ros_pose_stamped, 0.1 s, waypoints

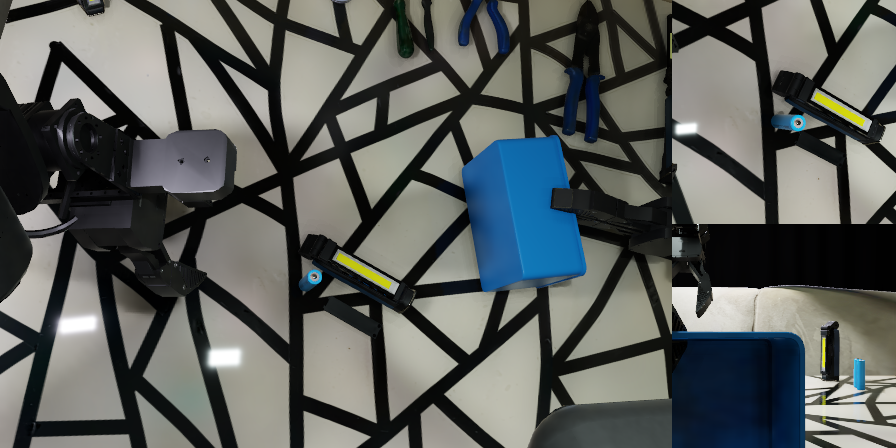R 352 -258 129, 24 97 -2, 0 -2 -100, 3. L 297 192 171, -3 -42 -90, -100 9 0, 70. Camera 150 204 853, 23 -22 -95, -5 -97 22
right_pose: {position: {x: 0.3517, y: -0.2577, z: 0.1294}, orientation: {x: -0.709, y: 0.086, z: -0.086, w: 0.695}}
right_gripper: {position: 0.0030}
left_pose: {position: {x: 0.2972, y: 0.1925, z: 0.1706}, orientation: {x: 0.659, y: -0.719, z: 0.149, w: 0.159}}
left_gripper: {position: 0.0698}

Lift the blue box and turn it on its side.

right_pose: {position: {x: 0.3518, y: -0.2577, z: 0.1246}, orientation: {x: -0.702, y: 0.087, z: -0.086, w: 0.701}}
right_gripper: {position: 0.0000}
left_pose: {position: {x: 0.2970, y: 0.1924, z: 0.1716}, orientation: {x: 0.659, y: -0.720, z: 0.149, w: 0.159}}
left_gripper: {position: 0.0700}
